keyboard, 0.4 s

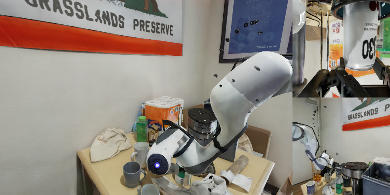R 99 400 713, 19 28 94, -98 1 19, 53. Camera 575, 0 21 98, 100 0 0

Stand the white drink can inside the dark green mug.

> f12
